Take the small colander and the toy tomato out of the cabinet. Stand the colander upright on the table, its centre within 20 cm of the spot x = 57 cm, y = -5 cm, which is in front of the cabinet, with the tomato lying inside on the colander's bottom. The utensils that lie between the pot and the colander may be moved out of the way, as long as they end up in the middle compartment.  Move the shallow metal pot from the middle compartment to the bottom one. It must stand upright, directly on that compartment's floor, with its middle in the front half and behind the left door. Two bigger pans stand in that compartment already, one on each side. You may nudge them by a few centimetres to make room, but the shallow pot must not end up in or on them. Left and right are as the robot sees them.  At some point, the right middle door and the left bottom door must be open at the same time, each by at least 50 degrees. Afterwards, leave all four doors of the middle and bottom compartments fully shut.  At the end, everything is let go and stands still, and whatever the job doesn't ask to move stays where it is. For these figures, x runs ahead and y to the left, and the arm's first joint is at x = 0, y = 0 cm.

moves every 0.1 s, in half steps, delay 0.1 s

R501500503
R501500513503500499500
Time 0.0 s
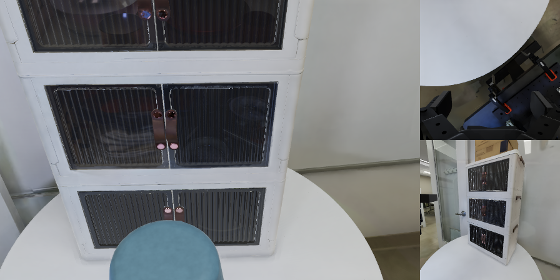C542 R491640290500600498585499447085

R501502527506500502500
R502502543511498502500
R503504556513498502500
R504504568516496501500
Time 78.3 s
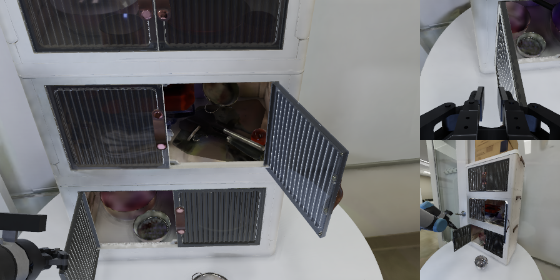C542 R425676365505578563600500492016

R534500499
R533500501504500501500
R533500501
R533498501
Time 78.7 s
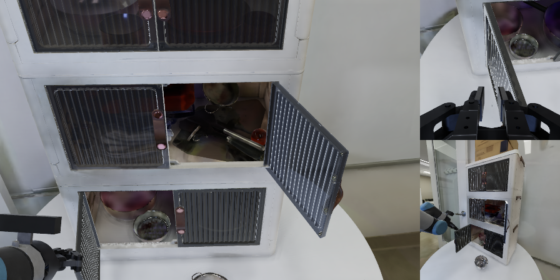C542 R431676365505576564600500492016

R536498500503500499500
R530500501
R529500503
R529500507
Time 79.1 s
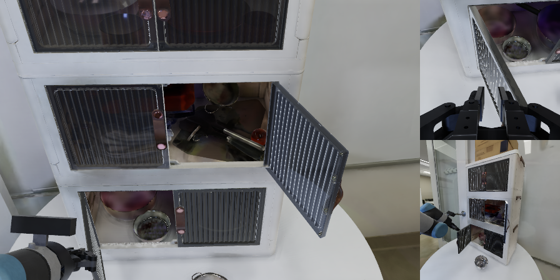C542 R437676365505575566600500492016

R532498510503502499500
R534500511
R534500511503500499500
R534502511
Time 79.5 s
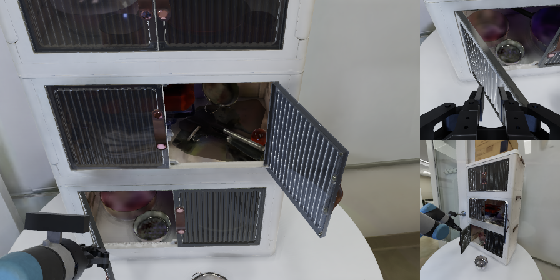C542 R442675367506574567600500492016

R532500510503500499500
R530500513
R529500515504500501500
R528502519
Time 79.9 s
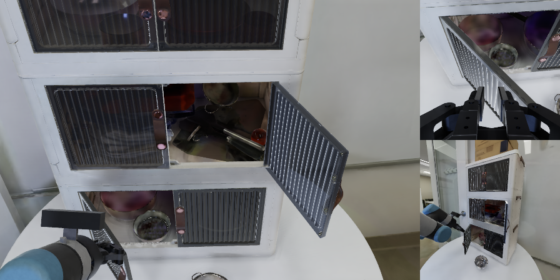C542 R447675369506573568600500492016

R528504519
R527504521501500498500
R527504521
R527502521503500499500
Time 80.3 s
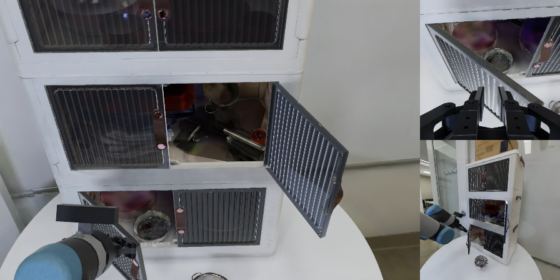C542 R452675373506572569600500492016

R525504524
R522502527503500499500
R521504529
R521502529503500499500
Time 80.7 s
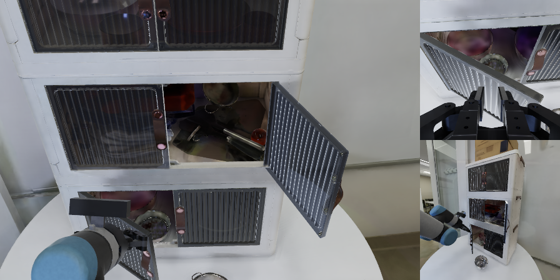C542 R456675377506571570600500492016

R520504528
R519502530503500499500
R520504528
R516502523
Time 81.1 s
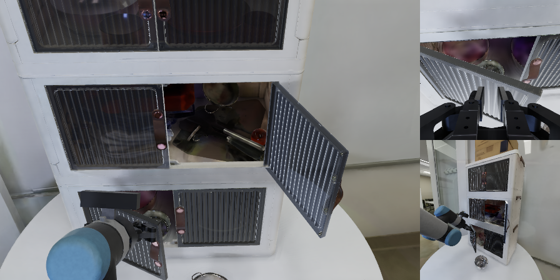C542 R460675382506570571600500492016

R511504522502500501500
R508502524
R510504528
R509502526503500499500
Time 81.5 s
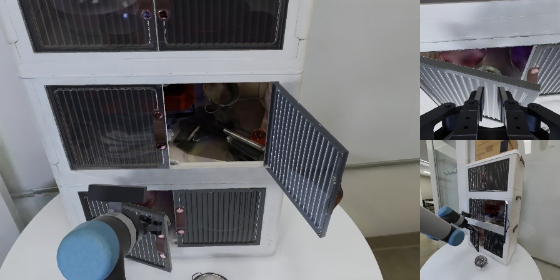C542 R462675386506569572600500492016

R509504523
R506504519
R506504519
R506504516
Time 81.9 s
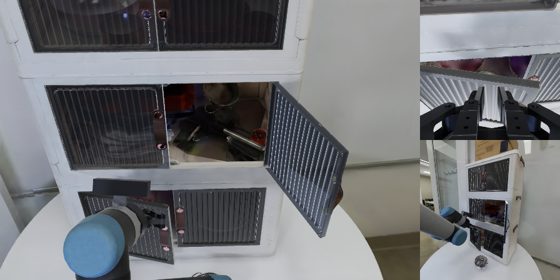C542 R463675389506568573600500492016

R506504516
R507504514
R505504513
R504504512500500500500
